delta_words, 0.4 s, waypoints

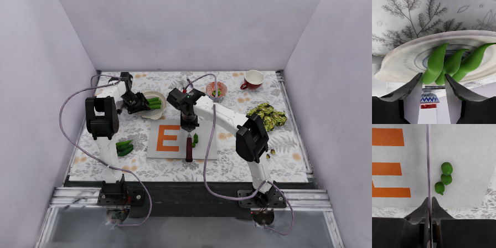R 2 819 484, 2 95 31, 100 -1 -2, 2. L -225 893 670, 25 96 14, -34 -5 94, 32. Camera 934, -1 85 53, 100 2 0

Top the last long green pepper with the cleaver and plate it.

R right 0 close 2 L left 2 up 58 near 17 tipaway 1 cw 7 tipleft 1 open 1
